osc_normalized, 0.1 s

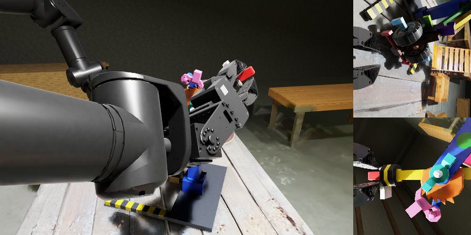R 651 -108 330, 64 75 17, -53 26 81, 24. L 349 118 51, 23 -86 -46, -97 -25 -1, 23. Camera 424 -588 467, 16 90 -41, 99 -17 0

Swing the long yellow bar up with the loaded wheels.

[0.006, -0.002, -0.005, 0.000, 0.000, 0.000, 0.56, 0.000, 0.000, 0.000, 0.000, 0.000, 0.000, 0.50]
